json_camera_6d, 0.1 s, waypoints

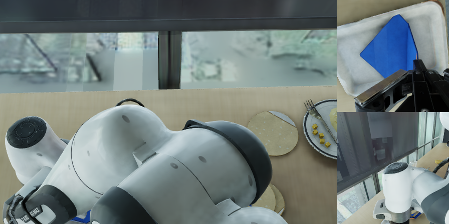R -245 223 1201, -1 56 83, -19 81 -55, 2. Camera 1211, 0 -53 -85
{"arm": {"position": [-0.245, 0.223, 1.201], "rotation": [0.981, 0.164, -0.102, -0.193, 0.813, -0.550], "gripper": 0.002}}

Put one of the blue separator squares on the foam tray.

{"arm": {"position": [-0.244, 0.232, 1.194], "rotation": [0.978, 0.178, -0.110, -0.209, 0.826, -0.524], "gripper": 0.000}}
